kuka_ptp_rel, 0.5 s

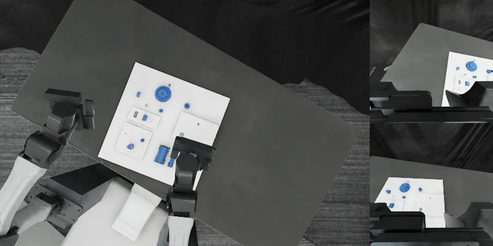R joints 22 97 76 -21 9 8, 427 -98 145, 74 13 -66, 18 -98 0, 74. L joints 0 84 73 -42 -14 -16, 356 277 170, 59 23 -77, 35 -94 -1, 74. Camera 442 -57 1194, 4 2 -100, 47 -88 0

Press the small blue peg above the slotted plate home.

R: PTP_REL {A1 -4.93, A2 -7.51, A3 -2.43, A4 -6.19, A5 -1.42, A6 -1.32}
L: PTP_REL {A1 -7.77, A2 7.25, A3 4.99, A4 -0.55, A5 -1.54, A6 -4.07}
